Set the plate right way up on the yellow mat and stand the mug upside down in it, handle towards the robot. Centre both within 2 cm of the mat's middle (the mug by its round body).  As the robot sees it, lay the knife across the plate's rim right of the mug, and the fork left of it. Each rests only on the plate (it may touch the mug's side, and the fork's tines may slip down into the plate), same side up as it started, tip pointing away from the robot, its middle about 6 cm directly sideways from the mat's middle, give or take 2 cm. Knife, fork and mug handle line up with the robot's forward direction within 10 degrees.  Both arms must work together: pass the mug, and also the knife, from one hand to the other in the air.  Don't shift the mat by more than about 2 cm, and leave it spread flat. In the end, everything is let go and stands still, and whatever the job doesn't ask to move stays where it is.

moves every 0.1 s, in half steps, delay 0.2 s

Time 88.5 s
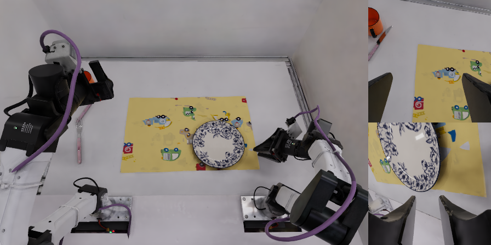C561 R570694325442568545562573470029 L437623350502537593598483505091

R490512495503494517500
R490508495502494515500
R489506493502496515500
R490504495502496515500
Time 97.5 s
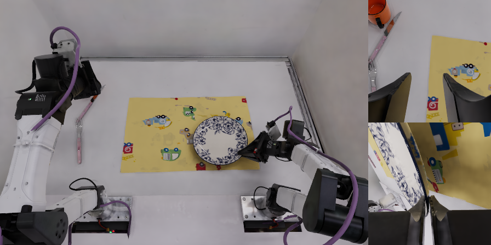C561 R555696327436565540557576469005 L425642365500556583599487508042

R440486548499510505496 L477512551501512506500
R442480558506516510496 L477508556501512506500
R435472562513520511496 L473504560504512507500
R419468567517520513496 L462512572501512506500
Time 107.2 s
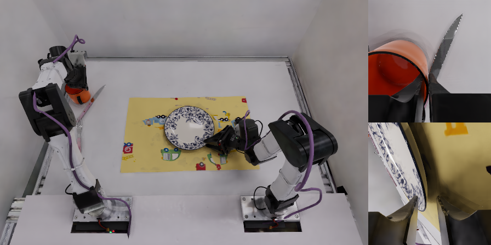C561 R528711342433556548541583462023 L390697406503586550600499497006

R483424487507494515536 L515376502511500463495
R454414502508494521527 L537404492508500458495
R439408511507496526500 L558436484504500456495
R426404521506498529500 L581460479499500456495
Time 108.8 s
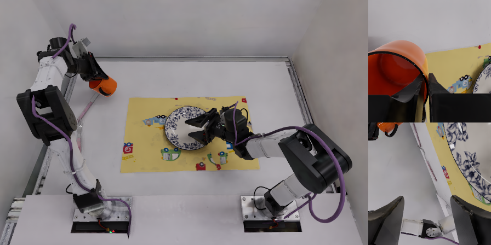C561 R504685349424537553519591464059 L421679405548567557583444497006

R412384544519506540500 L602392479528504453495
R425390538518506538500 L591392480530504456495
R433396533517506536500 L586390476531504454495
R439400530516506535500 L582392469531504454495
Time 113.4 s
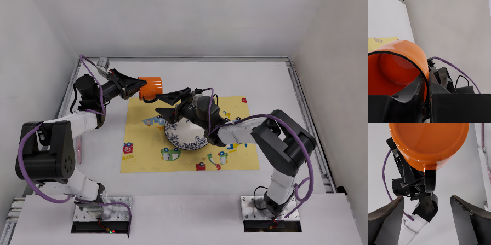C561 R476661362420505559489597476060 L466653378576500565519404478006

R466502509
R476504510
R480510510
R482516509
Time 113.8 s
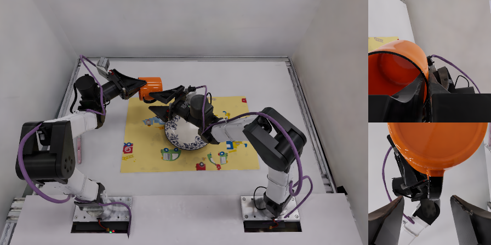C561 R471659363418502557487597478060 L466654378576501565519404479006

R478516511
R480518510
R481520511
R481524511
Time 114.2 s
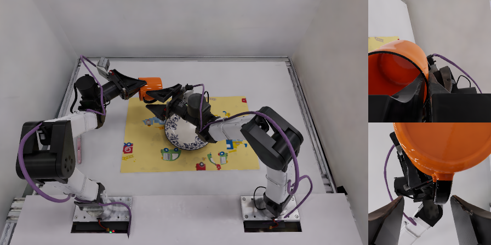C561 R468658363418501557486597479060 L466654378576501565519404479006

R486526511496504498500
R491528508496504498500
R494530506495504496500
R494528506496504498500
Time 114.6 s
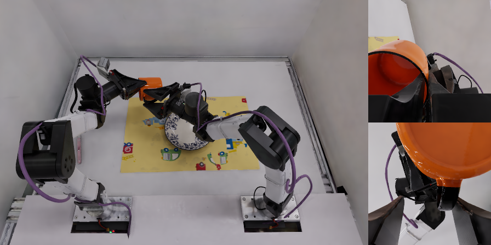C561 R467658364418500557486597480060 L466654378576501565519404479006

R496526505496504498500
R496526505496504498500
R496522505496504498460
R497512502499502498460
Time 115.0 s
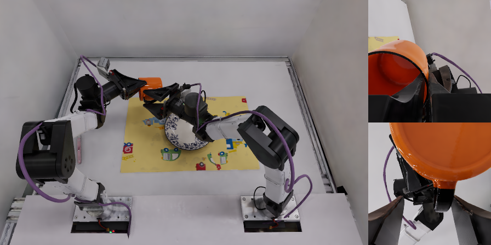C561 R467660364418501558487597479060 L466654378576501565519404479006

R499500503500502500460
R501496502501500502478
R500496500501500502483
R500492500501500502486
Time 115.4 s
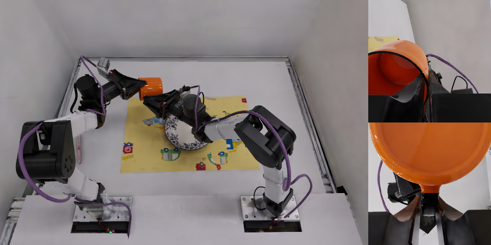C561 R466662364419503558488597478014 L466654378576501565519404479006

R500492500501500502486
R501492502501500502486
R501492502
R500492500
R500494500
R500494500
R500494500
R500494500
R500494500
R500494500
R500494500
R500494500
R500494500
R500494500
R500494500
R500494500 L498498501502500499540
R500494500 L498498501502500499540
R500494500 L498500501500500500536
R500488500 L500506500
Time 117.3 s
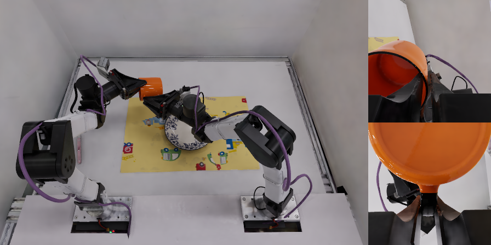C561 R466663364419505558489597476014 L466653378576499565518404477043

R500486500505500504490 L499510498494500501500
R500486500505500504490 L499512498493500500500
R500486500505500504490 L499512498494500501500
R500486500505500504490 L499510498
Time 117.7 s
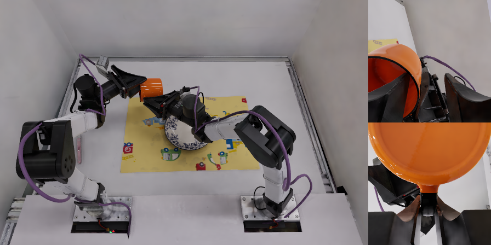C561 R466663364419505558489596476014 L466653378576499565518405476046

R510488497507500496490 L479506496
R516488492507500489490 L458500492
R531492486510500473490 L442506509501496509489
R545492478510500462490 L431512525503492517489
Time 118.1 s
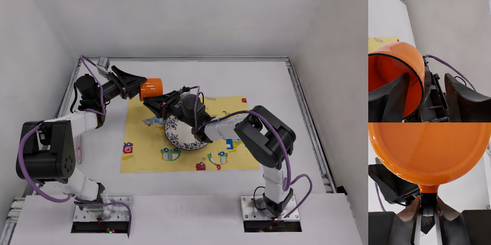C561 R466663364419505558489597477014 L465654378576501565518404480046

R554490470510500454490 L440522543507490526492
R558494472511500452490 L449536554505488532500
R556512476507500454490 L456554555501488532500
R556536476504500449490 L450570556497484537500
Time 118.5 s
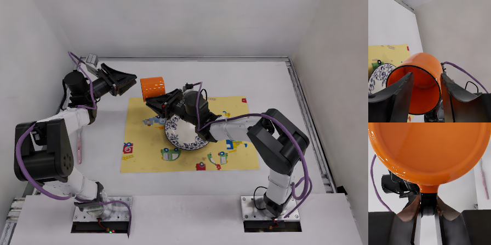C561 R470658361420512559503599483014 L455653384572505570528406478036

R557552475499502444490 L442572558496482540500
R556554476499502447490 L441564554499482538500
R559548474500502446490 L436566552497484542500
R562542475503502447490 L434574549496486544500
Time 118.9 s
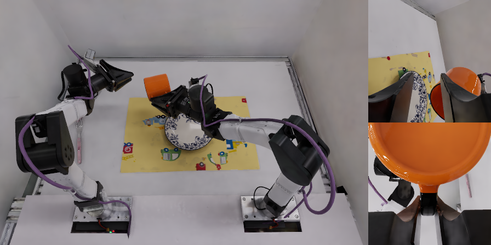C561 R476658359423525559521597487014 L448660393565516574543412481036

R557536478503502451490 L439566541494488541500
R557534478504500449490 L434570535493490544500
R556534476506500448490 L430576531491492547500
R549528480505500455490 L438564525492494542500
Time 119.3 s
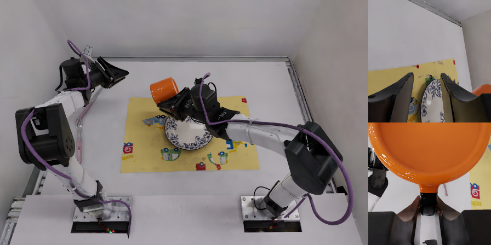C561 R482662356430538560540591489014 L441668400556528578559421486036

R550526482506502452490 L432570520489496544500
R550526479507500449490 L428574513487498548500
R542520480507500456490 L441562510489500539500
R545528478507500454490 L433568505486504543500
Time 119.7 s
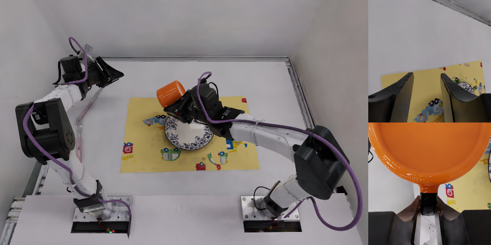C561 R487666355439550562557582490014 L432675404547541578574433490036

R549536477509500448490 L427574499483506545500
R544530483507500456490 L441560498485506537500
R548532483507500454490 L434562491481508539500
R552536483509502448490 L431566483479512543500
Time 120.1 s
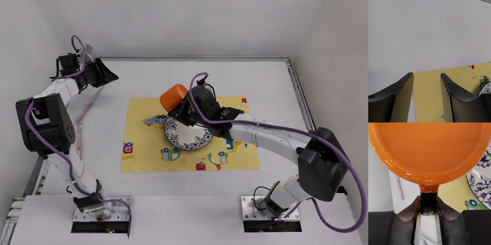C561 R491670352448558563571570494014 L424682407539553575585448492036

R559544481509504441490 L422568479477516547500
R561550477510504436490 L415572472474520550500
R567558479508504432490 L417574459469522549500
R573566482508504428490 L420570452466526548500
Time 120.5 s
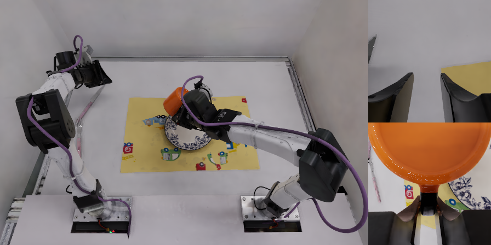C561 R494674350459563566583556498014 L414689406531566569593465491036

R577572484507506426490 L425562449466530544500
R579574483507506426490 L428558445465532542500
R579568483506506429490 L435552441465532535500
R577560484507508433490 L441546440466532532500
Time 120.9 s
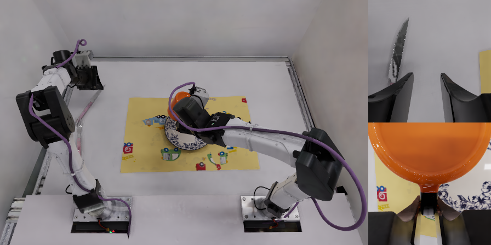C561 R498680348474568569594534501014 L403695403522580556597485484036

R573558489506508440490 L453540444470528525500
R568558492506508448490 L462534453475524520500
R563556492505508455490 L471530459479518515500
R561544493502508461490 L479524468483512510500
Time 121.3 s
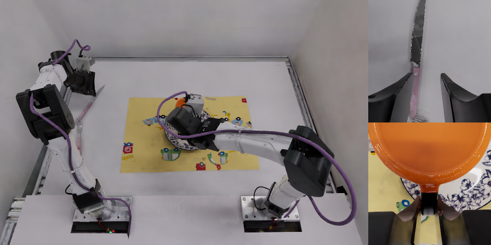C561 R502687346487569571599516502014 L396699397516588544596496473036

R559544493501506467490 L482520474485510507500
R558544491500506469490 L484518477489508504500
R558550491500506469490 L483518480489508504500
R557554489500506469490 L485520479489506504500
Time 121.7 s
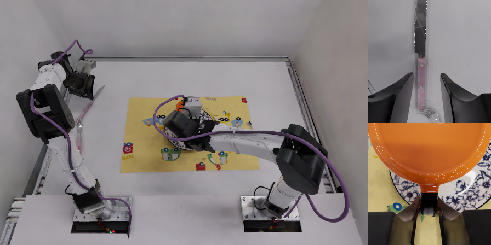C561 R502689346490568572599512502014 L394700395514591539595499468036

R557552489499506471490 L486520480489506502500
R554550489500506472490 L487520482489506502500
R552548490500506472490 L487518482489506502500
R552542490500506472490 L490516483491504501500
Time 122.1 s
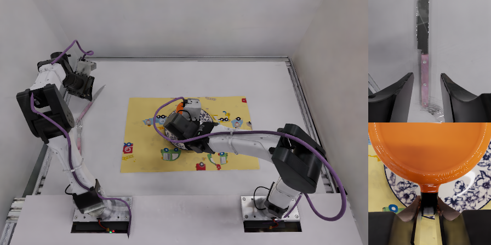C561 R503692346491569572599510502014 L393701394513592537594500465036

R552540490500506472490 L492516484491502501500
R554534489500506472490 L492516484493502500500
R554532489500506472490 L493516485493502500500
R556532488500506472490 L495516487495502499500
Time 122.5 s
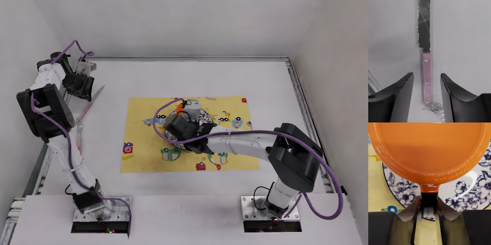C561 R502693347491568573599511502014 L392701394512593536593501464036

R556534488500506472490 L496514486495500499500
R552530490499506475490 L498512489
R542522491497504479490 L500508493
R529510494498504485490 L503506493
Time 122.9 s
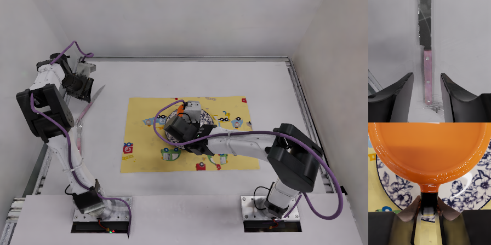C561 R506696346496568573600505501014 L391702393513593534593501464036

R519504496499502491490 L504506495
R511500498 L504506495
L502506496
L502506496
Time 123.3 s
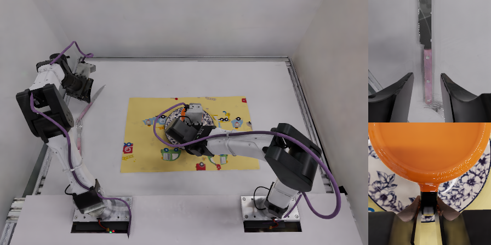C561 R509697345502569573600499499014 L391702393513593534593500464036

L502504496
L502502499
L502502499
hold
